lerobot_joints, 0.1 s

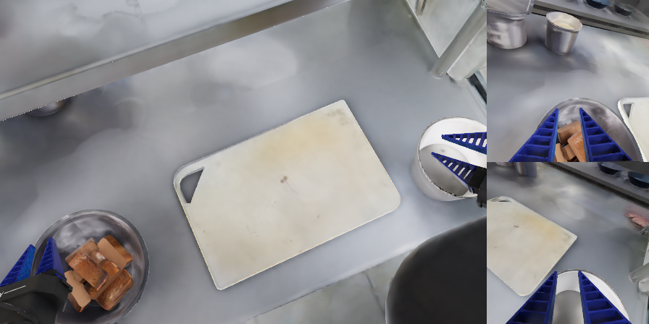R joints 51 -50 -21 -142 -89 25 -146, 276 -276 122, 77 44 -47, 57 -80 19, 30. L joints 26 30 27 -136 62 49 93, 356 329 125, 86 -22 -46, -10 -96 27, 31. Camera 149 104 777, 31 -13 -94, -38 -93 0
{"right_j1.pos": 51.2, "right_j2.pos": -50.1, "right_j3.pos": -21.1, "right_j4.pos": -142.3, "right_j5.pos": -89.4, "right_j6.pos": 25.1, "right_j7.pos": -145.8, "right_grip.pos": 29, "left_j1.pos": 25.8, "left_j2.pos": 29.7, "left_j3.pos": 26.6, "left_j4.pos": -136.1, "left_j5.pos": 62.4, "left_j6.pos": 49.2, "left_j7.pos": 92.7, "left_grip.pos": 30}

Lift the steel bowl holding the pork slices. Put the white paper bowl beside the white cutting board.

{"right_j1.pos": 55.8, "right_j2.pos": -50.3, "right_j3.pos": -24.9, "right_j4.pos": -143.5, "right_j5.pos": -93.8, "right_j6.pos": 27.8, "right_j7.pos": -150.5, "right_grip.pos": 29, "left_j1.pos": 26.5, "left_j2.pos": 31.4, "left_j3.pos": 29.0, "left_j4.pos": -134.4, "left_j5.pos": 66.0, "left_j6.pos": 50.3, "left_j7.pos": 92.0, "left_grip.pos": 29}
